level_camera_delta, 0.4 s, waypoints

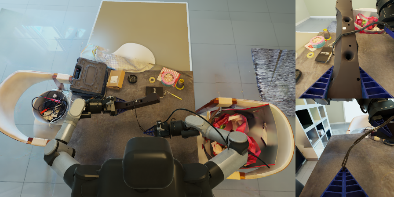R -17 1128 228, -97 25 -8, -6 8 99, 3. L -138 1113 396, 92 34 16, 16 4 -99, 52. Camera 1312, 0 93 37, 100 0 0

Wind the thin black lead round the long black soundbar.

R503527507498500503497 L497487482504506494459
